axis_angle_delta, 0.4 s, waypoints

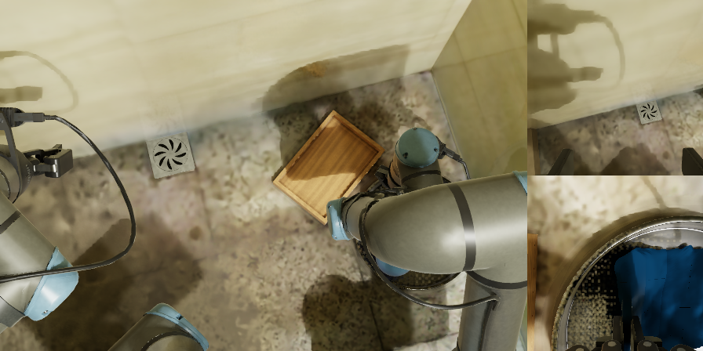R 434 -327 62, -7 -10 -99, -53 -84 12, 9. L 375 317 619, 48 2 -88, 3 -100 -1, 88. Camera 83 -27 1684, 24 0 -97, 1 -100 0

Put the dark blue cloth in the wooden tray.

right position: 5.9 13.5 7.5; rotation: -0.72 0.49 -0.49 13.1; gripper: 0.0
